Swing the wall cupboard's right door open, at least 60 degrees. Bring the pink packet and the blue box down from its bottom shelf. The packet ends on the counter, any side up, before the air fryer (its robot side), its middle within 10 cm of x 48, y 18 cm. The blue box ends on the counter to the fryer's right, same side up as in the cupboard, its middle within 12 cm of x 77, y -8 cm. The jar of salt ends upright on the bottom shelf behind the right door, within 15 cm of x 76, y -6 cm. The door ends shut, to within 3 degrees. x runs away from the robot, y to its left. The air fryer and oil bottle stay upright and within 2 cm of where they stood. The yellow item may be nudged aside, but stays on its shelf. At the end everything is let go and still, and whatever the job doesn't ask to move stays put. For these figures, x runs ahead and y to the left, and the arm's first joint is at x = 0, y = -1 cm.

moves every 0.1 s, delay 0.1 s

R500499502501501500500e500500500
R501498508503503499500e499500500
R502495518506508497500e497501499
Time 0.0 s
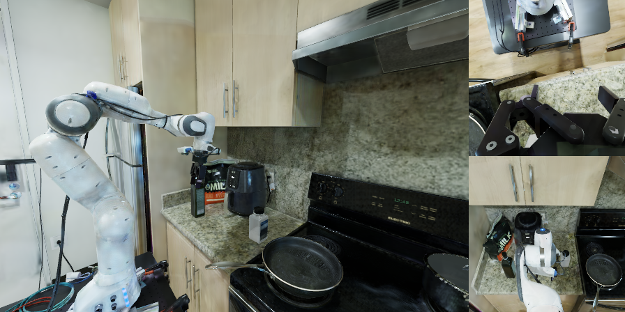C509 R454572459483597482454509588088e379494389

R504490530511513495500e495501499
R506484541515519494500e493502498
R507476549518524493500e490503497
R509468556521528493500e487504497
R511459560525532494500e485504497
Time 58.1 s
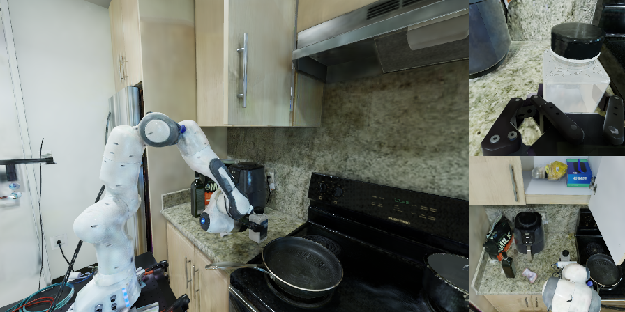C509 R533624474569536563567500426074e433501409

R498438502
R493426505500498498490
R488420507
R481419509500497498490
R475420511499496499490
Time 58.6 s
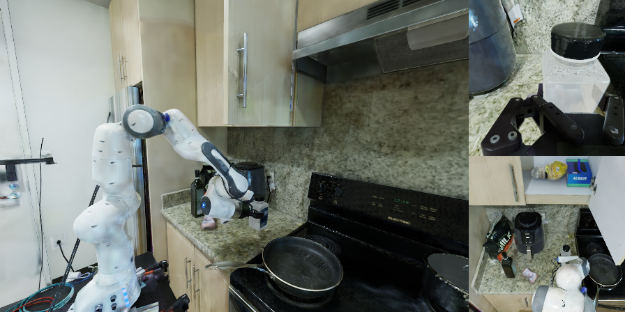C509 R533605476567536564569501427074e419496409

R469420513499495499490
R466420514500494499490
R464420515500494498490
R463421515500494498490
R465421514501495498490
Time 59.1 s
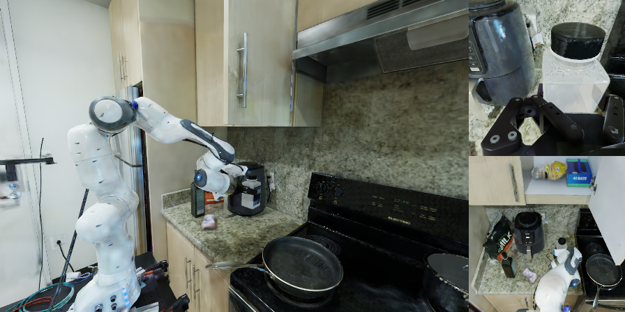C509 R522579482561537570575501434074e395492408

R467420513501495498490
R470419511501496498490
R473419511502496499490
R476418511502497499490
R479418510502498499490
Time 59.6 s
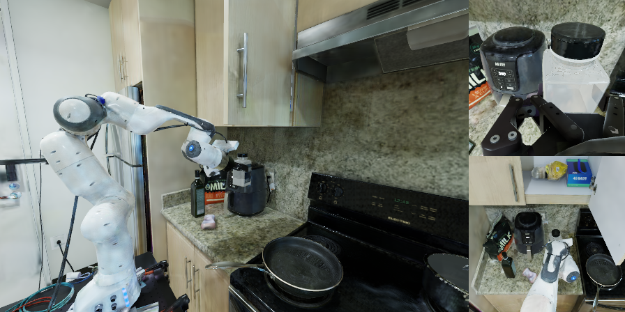C509 R510552487556538574580500440074e375495401

R484416510502498498490
R488414511502498498490
R493412512503498499490
R496412513503498499490
R501411511503499500490
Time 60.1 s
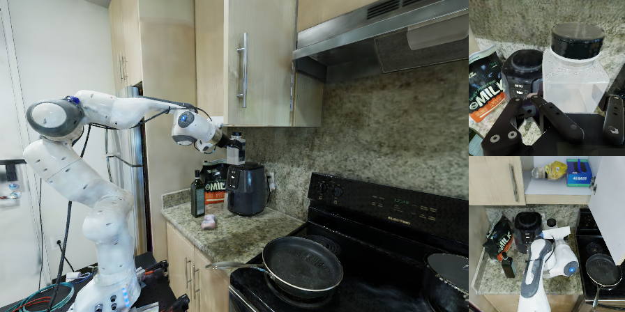C509 R503524490555538575581499442074e363499396

R505411509
R508411509
R509411510
R510411511
R511412512501500500490
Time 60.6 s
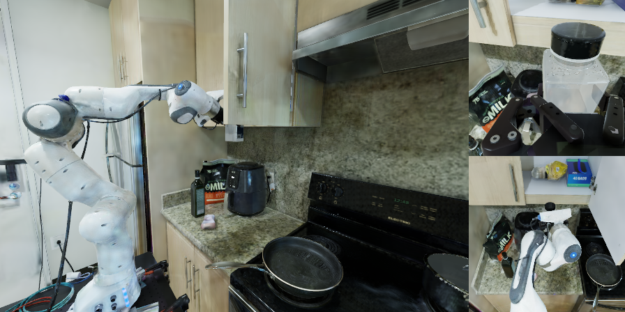C509 R501495492555536575581500441074e361500399

R514412513
R516412513
R522413518
R527415522
R527437519
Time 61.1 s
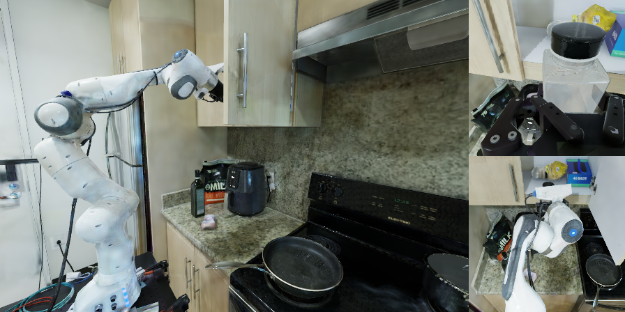C509 R500467495556537574580499440074e367498404

R534452524502499500490
R539463528
R540468531
R543473535
R546477536503498499490
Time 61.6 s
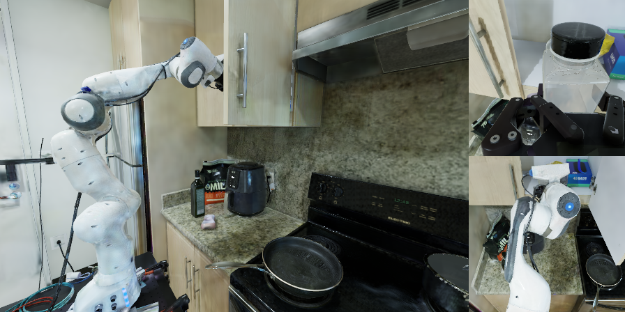C509 R506455504556538573579499439074e381494409

R545479533504498499490
R547480533505498499490
R548481533505498498490
R546481530506498498490
R545483529506498498490
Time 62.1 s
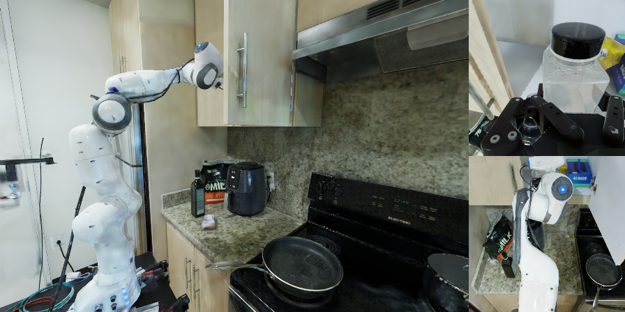C509 R517456517556541572579497439074e397493412

R543485525507498499490
R540486522507498499490
R531485516507498499490
R526489511507498499490
R522492508507498499490
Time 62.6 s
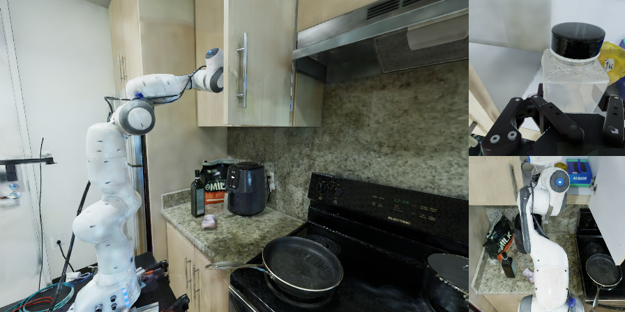C509 R526458526557541572579497439074e412494414

R519494506506498499490
R517493504505498498490
R515494502505499498490
R515495501505499498490
R514498501505499498490
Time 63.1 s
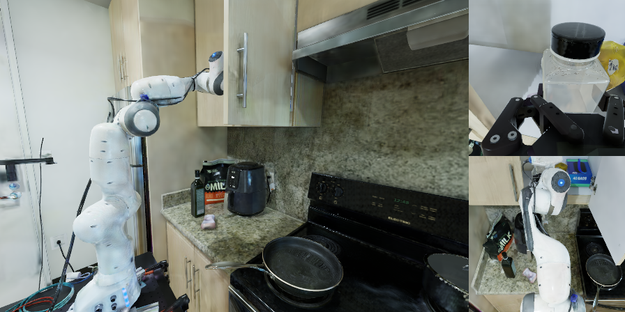C509 R528460528556540573580499440074e415495414

R514500501504499498490
R513501501504499498490
R512500500504498498490
R512500499504498498490
R511500499503498499490
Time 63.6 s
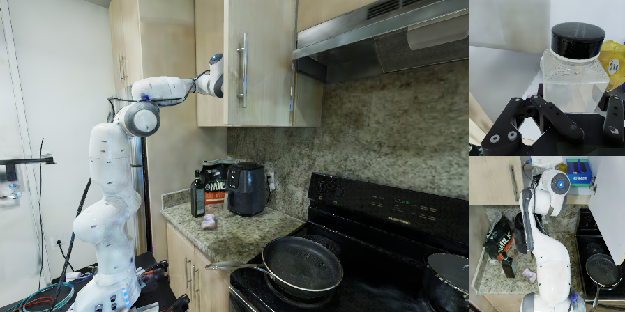C509 R529461529556538573579500439074e415495414

R510499498502498498490
R510499498502498499490
R510499498502498499490
R510499498
R509499498
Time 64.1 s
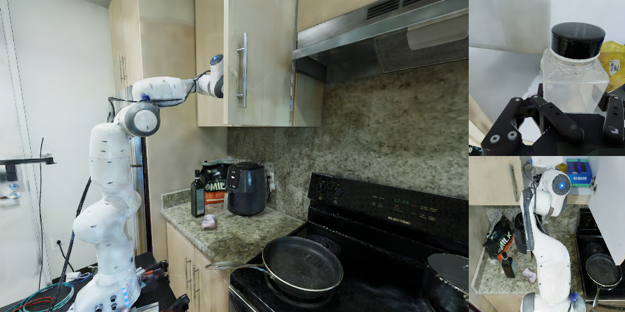C509 R530461529556537574580500440074e415495414

R507499498
R504499499
hold
hold
hold
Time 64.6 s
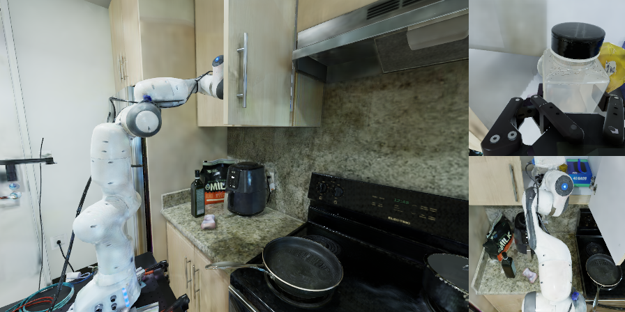C509 R532461528556536575580500440074e416496414

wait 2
R498499500
R498499500
R498499501
R498499501500500500514
R498499501500500500514
R498499500500500500514
R498500501500500500508
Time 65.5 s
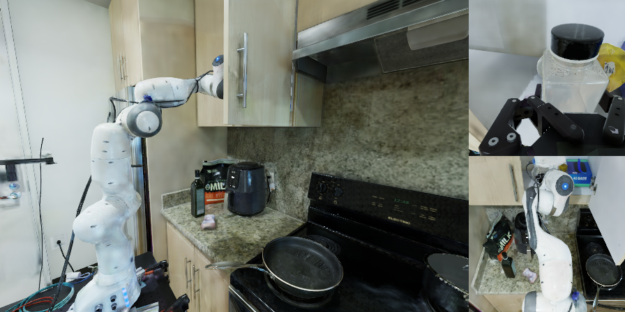C509 R532460528556535575580500440084e417496414

R499504501
R499505501
R499505501
R500505501
R500505500
R500504500
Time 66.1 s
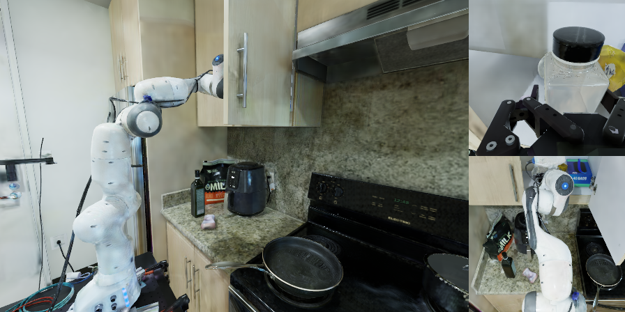C509 R532460528555535575580500441088e417496414

R500503500
R494497491
R487492482
R481487472
R478487466
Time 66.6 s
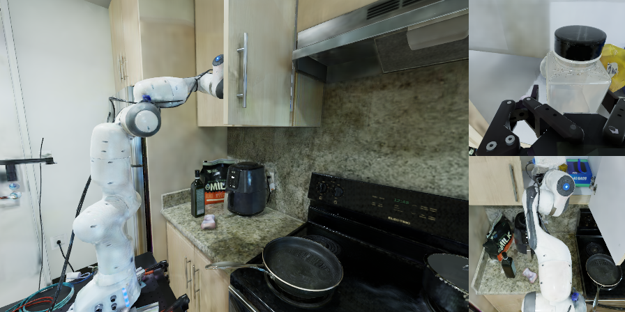C509 R531459528554535577582502442088e415495414

R478489465497503499500
R484495473497503499500
R487499476497503499500
R490501479497502500500
R492502480497502500500
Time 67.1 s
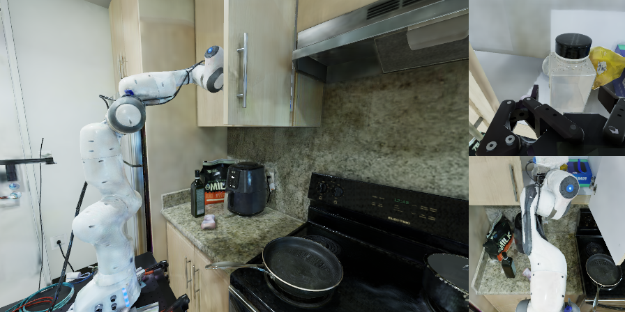C509 R524454520554534577581501442088e405493412

R493500481
R493500482
R493500483
R493500484
R493500484
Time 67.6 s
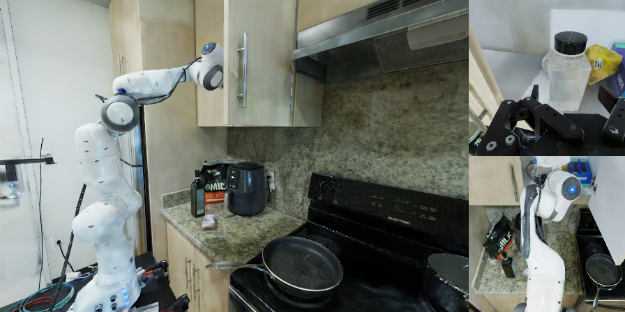C509 R522453516554535576581501442088e401493412

R495501486
R497502488
R498502490
R499503492
R499502493
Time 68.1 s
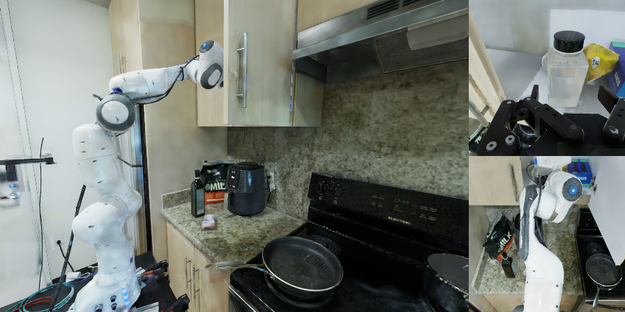C509 R520453514555535576581501441088e399493411

R499501496
R499501498
hold
hold
hold
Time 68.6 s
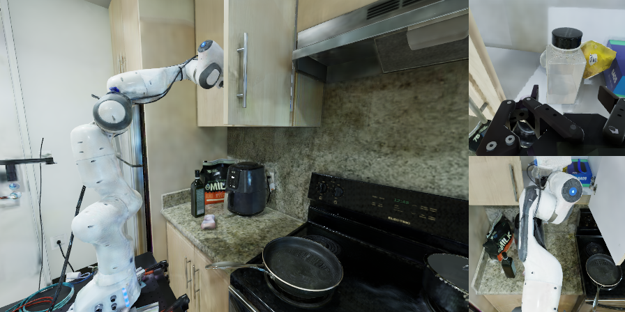C509 R520453512556536575580500440088e397493411

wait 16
R502499500500499499500e502500500
R505500498497499496500e503500500
R510502495493498492500e504500501
R515504491488498488500e506500501
R520506487483497483500e508500502
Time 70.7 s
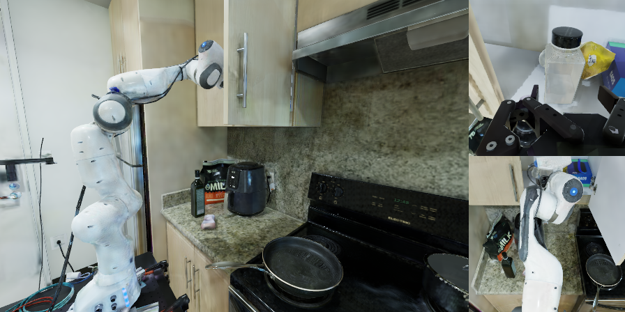C509 R521454511556536574581494442088e398493411

R524508484478496480500e510501502
R528509482474495477500e512501503
R530509479471494475500e514501502
R532508476469493474500e515501502
R532507474467492474500e516501501
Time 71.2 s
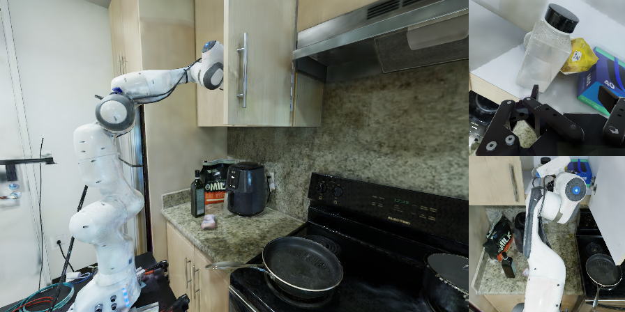C509 R530458504562541567578456454088e400493412

R532506472466491474500e516501500
R531505472465491475500e516501499
R529505471466491477500e516501499
R527504472467491479500e515501498
R524503474469491481500e514501498
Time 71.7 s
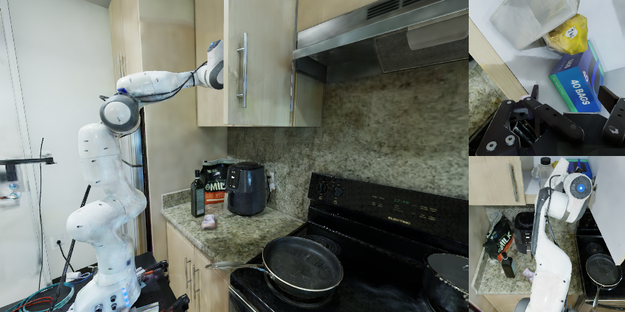C509 R542461493570545556560421489088e404493412

R521501476472492484500e513501498
R517500480475493487500e511501498
R512500484480495490500e509501498
R508499489486496493500e507501499
R504498495491498496500e505501499
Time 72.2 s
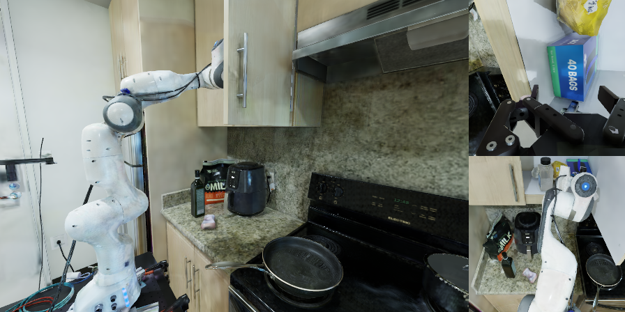C509 R550463484574548548544412519088e407493411

R501498498494499498500
R500497500496500499500
R500497500497500499500
R500498500
hold
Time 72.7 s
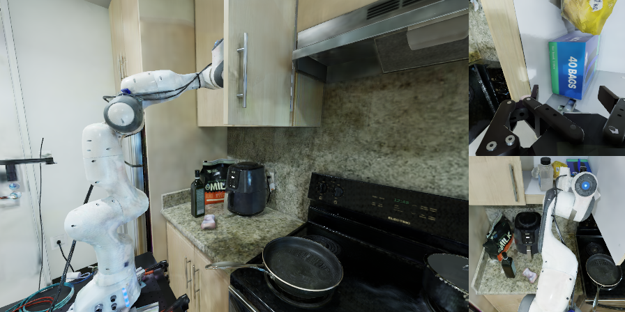C509 R550463483574548546542412524088e408493411

hold
hold
hold
hold
hold
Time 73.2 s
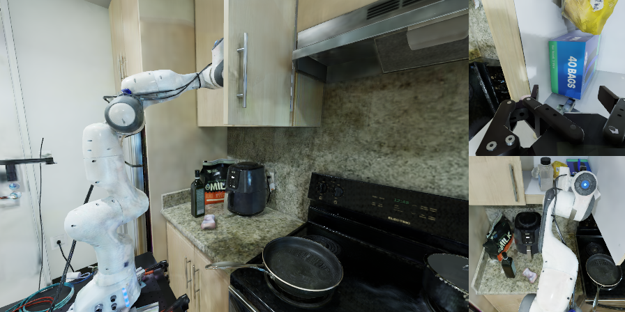C509 R550462483575548546541413526088e409494411

hold
R509501506500500500486
R519502512500500500486
R530503519502500501489
R538503523503500501500
R541503527505498502500
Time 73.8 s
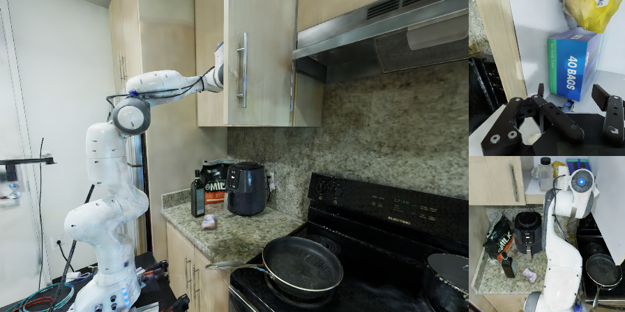C509 R555463485576549542540413528074e416495410

R541504531505497502500
R534505530505497502500
R527506528505497502500
R518507525504498502500
R512506523503498501500
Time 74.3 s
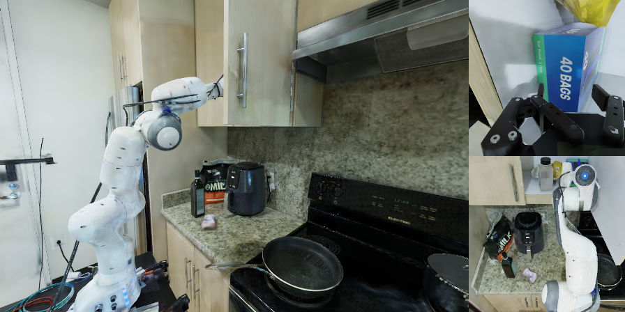C509 R569466491576549544541413527074e436502409

R505507520
R501508517
R498511514
R496514513500500501500
R495517513
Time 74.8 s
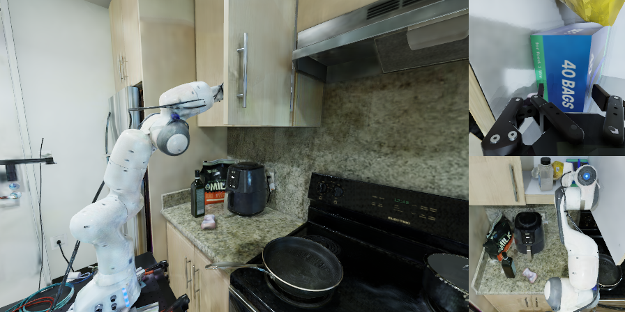C509 R572469493574549545542413526074e440506411

R495519512500500501500
R494518511499500501500
R493521510
R493522510499500503500
R493525510499500503500
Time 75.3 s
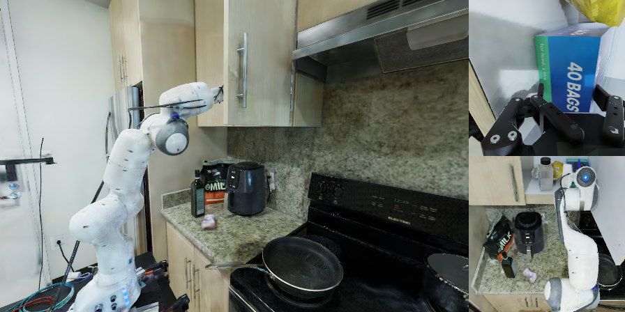C509 R572471494574549545542413526074e440505410

R492528510498500504500
R492528510498500504500
R492528510498500504500
R492528510498500505500
R492528510498500505500
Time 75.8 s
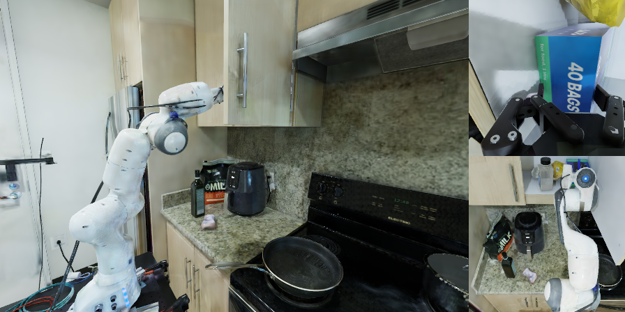C509 R572471494575549545541413526074e439505410

R492527510498500505500
R492527510498500505500
R492527510498500505500
R492528510498500505500
R492528510497500505500
R492527510497500505500
R492527510497500505500
R492527510497500505500
R492527510497500505500
R491533509497500505500
R490539508496500506500
R487540506496500506500
R484541503496500507500
R481541500495500507500
R479541498495500507500
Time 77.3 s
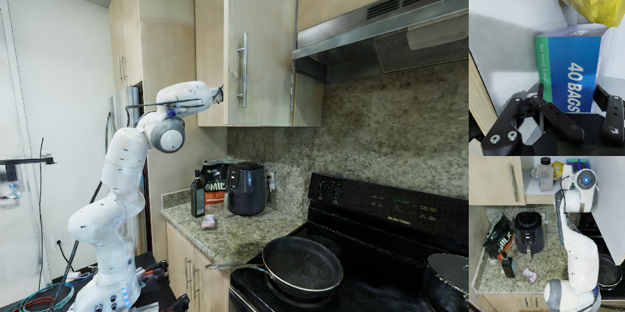C509 R571471493574548546542412524074e437503408

R479541496494500506500
R479541495494500506500
R479541495493500505500
R479541494493501505500
R479541494494501505500
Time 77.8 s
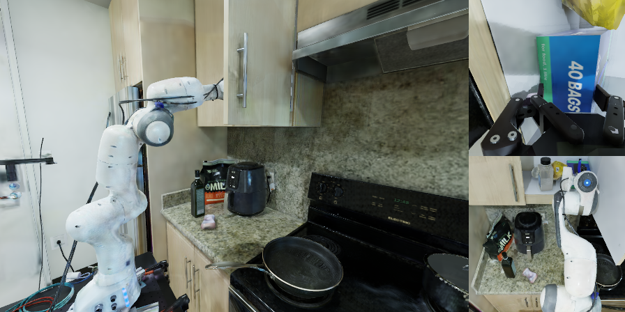C509 R566471491573549548542413524074e429499407

R479540493494501505500
R479540492494502505500
R480540492494502505500
R480540491494502505500
R481540490494502505500
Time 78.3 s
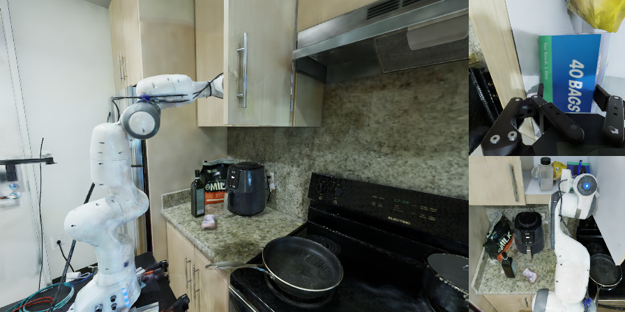C509 R560471489573549548542413525074e420496408

R482540489494503505500
R482540487494503505500
R483540487494503505500
R484540486494503505500
R485540485494503505500
